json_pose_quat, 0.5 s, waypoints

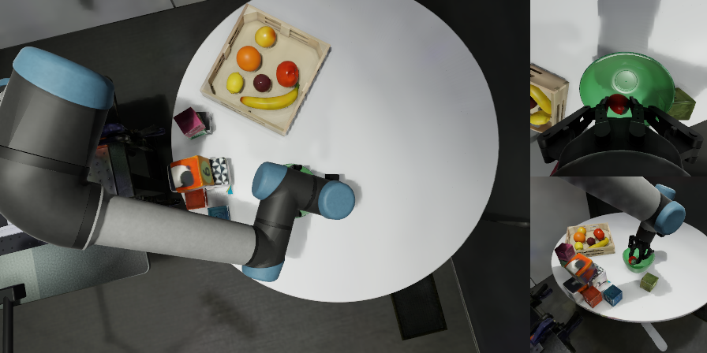R 632 -172 74, -25 19 -95, -22 -97 -13, 40. Camera 562 -201 990, 2 8 -100, 97 -22 0
{"arm": {"position": [0.632, -0.172, 0.074], "rotation": [0.082, -0.982, 0.102, 0.134], "gripper": 0.040}}

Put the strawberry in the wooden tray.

{"arm": {"position": [0.632, -0.171, 0.140], "rotation": [0.081, -0.983, 0.101, 0.132], "gripper": 0.000}}
